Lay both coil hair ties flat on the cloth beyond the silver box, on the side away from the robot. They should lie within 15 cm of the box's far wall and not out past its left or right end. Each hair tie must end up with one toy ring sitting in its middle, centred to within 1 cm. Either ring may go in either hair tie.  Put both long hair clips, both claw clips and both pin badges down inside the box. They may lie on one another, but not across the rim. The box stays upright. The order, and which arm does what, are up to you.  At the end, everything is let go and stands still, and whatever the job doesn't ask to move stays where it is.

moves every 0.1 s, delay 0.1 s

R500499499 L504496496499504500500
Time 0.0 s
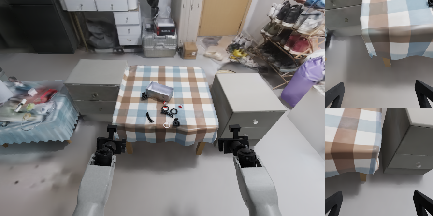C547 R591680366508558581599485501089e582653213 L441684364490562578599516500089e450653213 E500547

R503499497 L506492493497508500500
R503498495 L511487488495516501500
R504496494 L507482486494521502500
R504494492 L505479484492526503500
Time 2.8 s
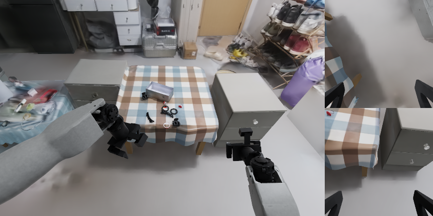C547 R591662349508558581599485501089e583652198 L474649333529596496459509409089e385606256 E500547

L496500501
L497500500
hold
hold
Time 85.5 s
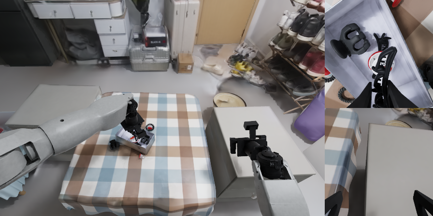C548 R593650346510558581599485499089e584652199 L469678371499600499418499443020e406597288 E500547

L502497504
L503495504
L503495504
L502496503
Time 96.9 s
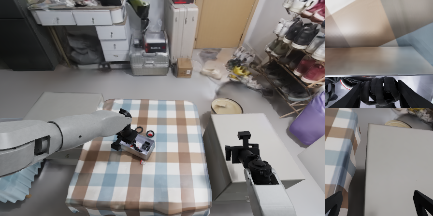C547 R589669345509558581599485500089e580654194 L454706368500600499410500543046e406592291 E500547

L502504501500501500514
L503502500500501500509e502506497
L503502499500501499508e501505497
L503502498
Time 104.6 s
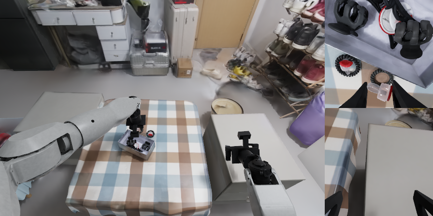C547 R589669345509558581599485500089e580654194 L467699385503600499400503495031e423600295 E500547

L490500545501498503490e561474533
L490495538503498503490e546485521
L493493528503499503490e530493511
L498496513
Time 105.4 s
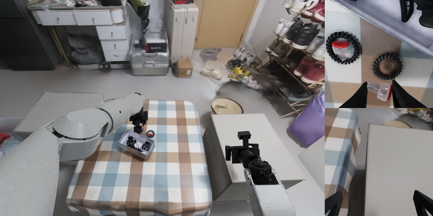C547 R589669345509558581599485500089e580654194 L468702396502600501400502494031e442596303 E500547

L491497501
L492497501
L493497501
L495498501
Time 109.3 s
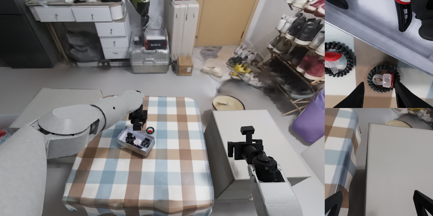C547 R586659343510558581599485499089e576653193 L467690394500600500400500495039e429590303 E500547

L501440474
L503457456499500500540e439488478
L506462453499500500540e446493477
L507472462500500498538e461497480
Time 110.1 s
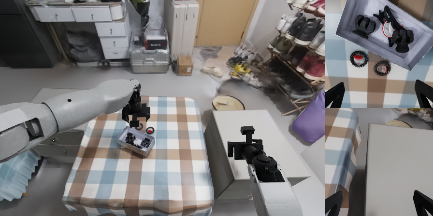C547 R586659343510558581599485499089e576653193 L468667377500600501400500494089e403583295 E500547

L501503499
L500503499
L501503499
L501503499
L500502499
hold
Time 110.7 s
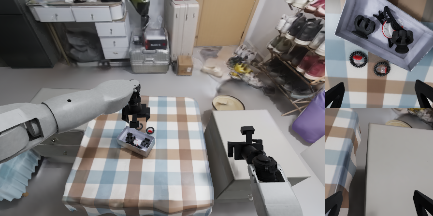C547 R586659343510558581599485499089e576653193 L468667377500600501400500494089e403583294 E500547

hold
hold
hold
hold
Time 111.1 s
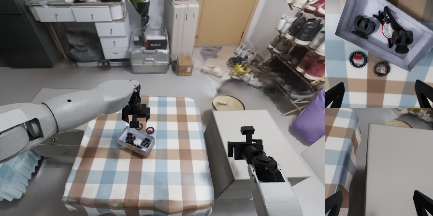C547 R586659343510558581599485499089e576653193 L468667377500600501400500494089e403583294 E500547

hold
hold
hold
hold
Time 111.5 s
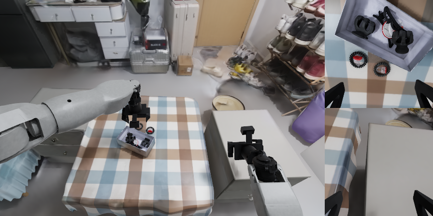C547 R586659343510558581599485499089e576653193 L468667377500600501400500494089e403583294 E500547

hold
hold
hold
hold
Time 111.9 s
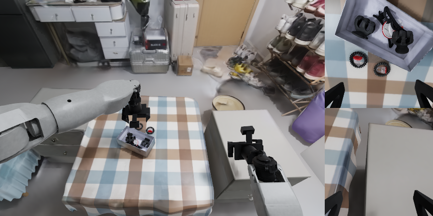C547 R586659343510558581599485499089e576653193 L468667377500600501400500494089e403583294 E500547

done
